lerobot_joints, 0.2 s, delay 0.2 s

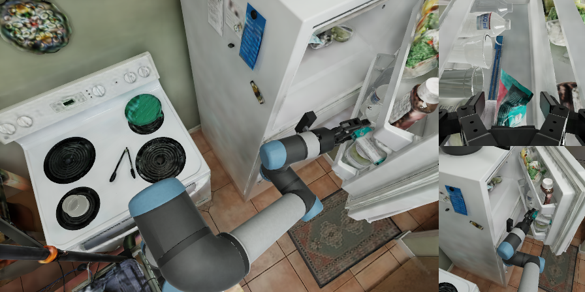R joints -193 -75 107 -209 -106 -89, 682 -91 463, 87 -49 -6, 5 -2 100, 68. Camera 158 -15 1074, 31 28 -91, 68 -74 0
{"j1.pos": -193.1, "j2.pos": -74.9, "j3.pos": 107.2, "j4.pos": -209.0, "j5.pos": -106.0, "j6.pos": -89.3, "grip.pos": 80}

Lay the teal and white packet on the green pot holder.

{"j1.pos": -193.1, "j2.pos": -74.9, "j3.pos": 107.0, "j4.pos": -208.9, "j5.pos": -106.0, "j6.pos": -89.3, "grip.pos": 75}
